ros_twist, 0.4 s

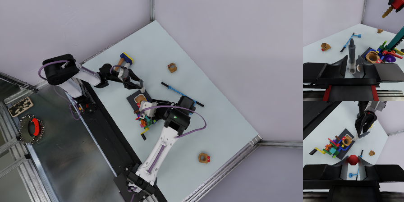R 328 -45 261, -20 77 -61, 73 54 43, 32. L 351 136 139, 67 -75 1, -75 -67 2, 36. Camera 217 -169 955, 15 21 -97, 81 -59 0

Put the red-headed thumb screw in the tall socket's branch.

right_twist: {linear: {x: 0.000, y: 0.000, z: 0.000}, angular: {x: 0.00, y: 0.00, z: 0.00}}
right_gripper: {position: 0.019}
left_twist: {linear: {x: -0.044, y: 0.046, z: -0.031}, angular: {x: 0.01, y: 0.03, z: -0.03}}
left_gripper: {position: 0.037}
